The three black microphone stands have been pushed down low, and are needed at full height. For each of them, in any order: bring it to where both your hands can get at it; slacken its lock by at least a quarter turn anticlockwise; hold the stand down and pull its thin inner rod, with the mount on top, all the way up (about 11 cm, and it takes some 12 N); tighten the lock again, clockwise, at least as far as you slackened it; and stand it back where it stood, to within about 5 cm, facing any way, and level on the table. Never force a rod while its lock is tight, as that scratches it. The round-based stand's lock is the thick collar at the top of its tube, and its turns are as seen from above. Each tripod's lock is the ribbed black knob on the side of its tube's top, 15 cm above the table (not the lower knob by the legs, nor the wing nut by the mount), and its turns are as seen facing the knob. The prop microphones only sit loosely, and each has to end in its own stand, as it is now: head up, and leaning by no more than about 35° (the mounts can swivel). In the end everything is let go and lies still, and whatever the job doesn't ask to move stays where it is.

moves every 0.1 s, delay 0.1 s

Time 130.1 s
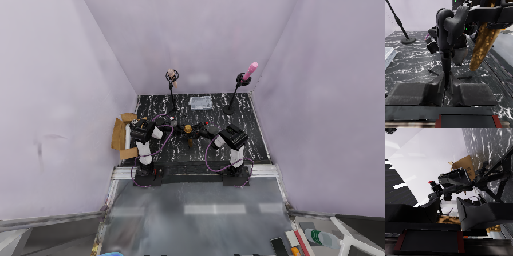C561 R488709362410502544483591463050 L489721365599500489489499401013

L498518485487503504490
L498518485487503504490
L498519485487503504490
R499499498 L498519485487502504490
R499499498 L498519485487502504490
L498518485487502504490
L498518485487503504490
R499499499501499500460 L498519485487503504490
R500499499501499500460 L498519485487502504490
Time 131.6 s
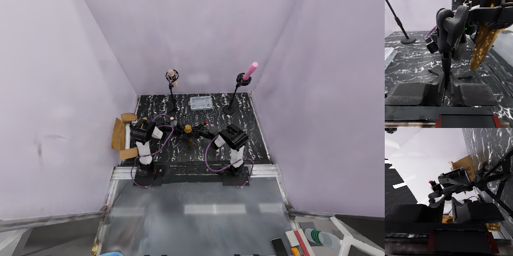C561 R489708362410501544484592464021 L489721365599500489489499401013

R500507499532498481490 L498519485487502504490
R500508501540498476490 L498518486487502504490
R500507502544498474490 L498519486487502504490
R500506503546498474490 L497519487487502504490
R499504504545499475490 L497518487487502504490
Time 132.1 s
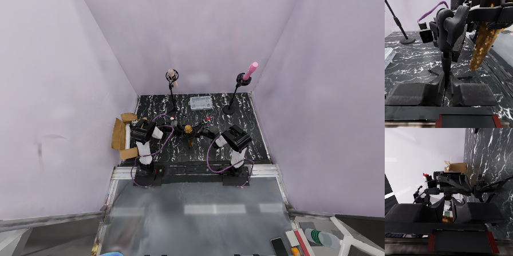C561 R489709362410502544503600502021 L489721364599500489489499401013

R499502504544499476490 L497518487487502504490
R499498503534500482490 L496519487487502504490
R498495503525500487490 L496519488487502504490
R497494503515500493490 L495519488487501504490
R497494503509500496490 L496518488487501504490
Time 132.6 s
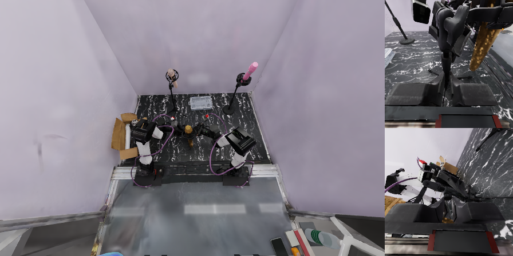C561 R490709361410503543524587543021 L490721364599500488488499401013

R497494504505501499526 L496518488487501504490
R497494504503501499526 L496518488487501504490
R497494504502501500524 L495518488487501504490
R496493503 L495518488487501504490
R496492503 L496518488488501504490
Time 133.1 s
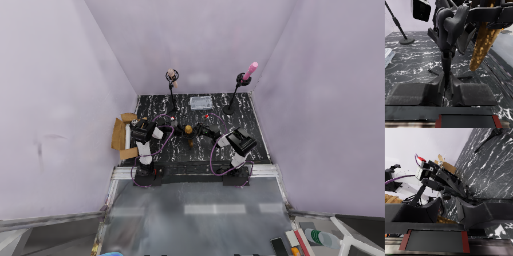C561 R490710361410504543527584547046 L490721364599500488488499401013

R496491503 L496518488488502504490
R498493503 L496518488488502504490
R506497494506496498500 L496518488488501504490
R513501484509491495500 L496518488488502504490
R516499480520480492495 L496518488488502504490
